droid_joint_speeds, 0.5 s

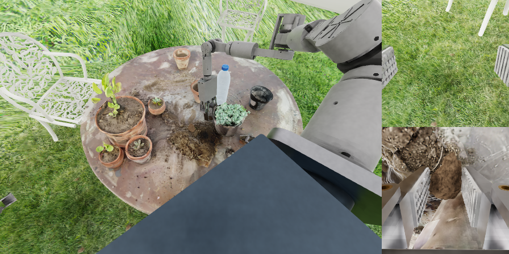R joints -60 53 59 -61 75 92 -1, 449 -456 56, -33 12 -94, 20 -96 -19, 28. L joints 75 104 -95 -78 10 43 -19, 601 450 40, 73 2 -68, 2 -100 -1, 81. Torso joints 154. Base. Head -36 54. Camera 47 -36 777, 45 -35 -82, -59 -81 1

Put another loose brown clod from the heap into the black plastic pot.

[0.05, -0.08, 0.02, -0.06, 0.05, 0.10, 0.03, 0.67, 0.00, 0.00, 0.00, 0.00, 0.00, 0.00, 0.00, 0.00, 0.000, 0.000, 0.000, 0.000, 0.00, 0.00]
